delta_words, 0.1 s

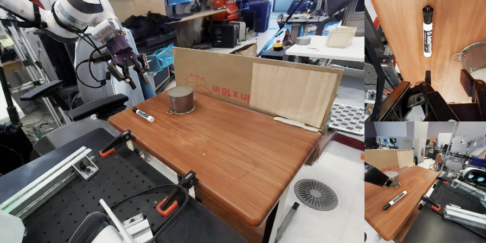R -175 243 643, 39 81 -42, 72 1 69, 46. Camera 356, -6 54 84, 99 11 0

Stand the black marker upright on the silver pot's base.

R right 2 down 9 near 11 tipaway 8 tipleft 7 open 1
